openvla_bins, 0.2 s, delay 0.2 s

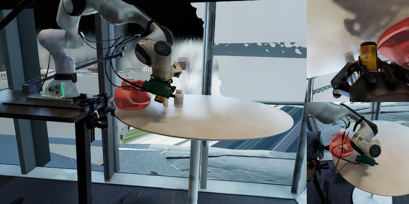R 45 -45 1152, 1 48 88, -90 -37 22, 49. Camera 289, 0 -98 -21

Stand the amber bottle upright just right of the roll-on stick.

127 128 139 138 117 107 28
